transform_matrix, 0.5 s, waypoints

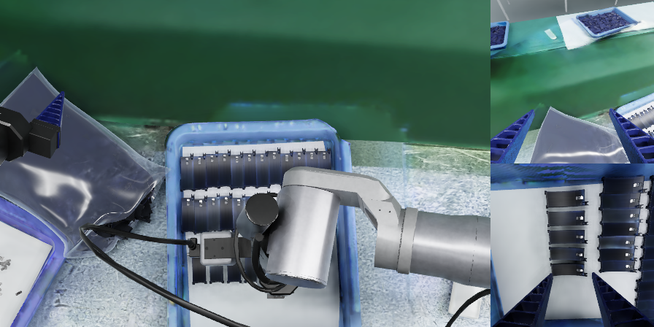R 284 -3 40, -1 18 -98, 100 8 0, 56. L 445 309 265, 80 -24 -55, -28 -96 1, 103. Camera 134 24 1156, 25 1 -97, 5 -100 0
right matrix: -0.079 0.997 -0.010 0.284 0.981 0.080 0.177 -0.003 0.177 0.005 -0.984 0.040; gripper: 0.056
left matrix: 0.532 -0.282 0.799 0.445 -0.148 -0.959 -0.240 0.309 0.834 0.009 -0.552 0.265; gripper: 0.103

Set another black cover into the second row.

right matrix: -0.079 0.997 -0.010 0.278 0.982 0.080 0.172 -0.003 0.173 0.004 -0.985 0.037
